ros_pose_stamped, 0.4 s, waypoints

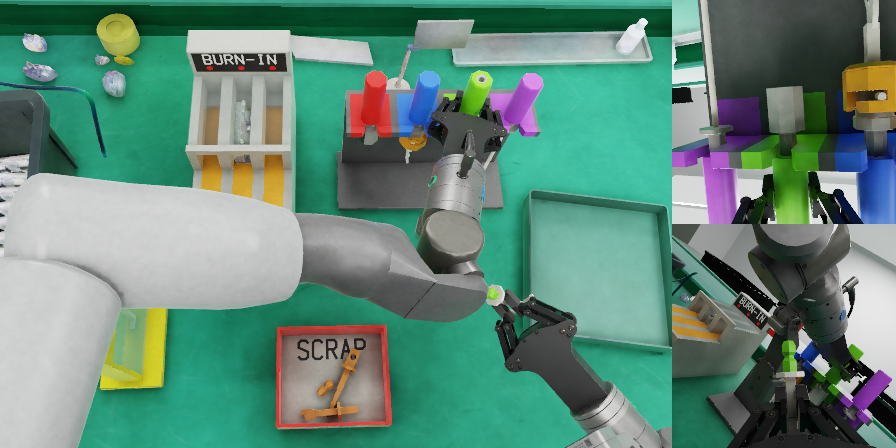R 311 -180 218, 75 64 18, 40 -65 64, 8. L 563 -169 229, 90 -28 -34, 30 95 0, 26. Camera 155 24 838, 38 -3 -93, -2 -100 2
right_pose: {position: {x: 0.3109, y: -0.1798, z: 0.2185}, orientation: {x: 0.485, y: 0.416, z: 0.769, w: 0.003}}
right_gripper: {position: 0.0077}
left_pose: {position: {x: 0.5628, y: -0.1687, z: 0.2285}, orientation: {x: 0.125, y: 0.810, z: -0.087, w: 0.566}}
left_gripper: {position: 0.0256}

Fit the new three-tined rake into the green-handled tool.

right_pose: {position: {x: 0.3115, y: -0.1790, z: 0.2192}, orientation: {x: 0.482, y: 0.417, z: 0.770, w: 0.002}}
right_gripper: {position: 0.0000}
left_pose: {position: {x: 0.5628, y: -0.1687, z: 0.2365}, orientation: {x: 0.123, y: 0.810, z: -0.084, w: 0.567}}
left_gripper: {position: 0.0000}
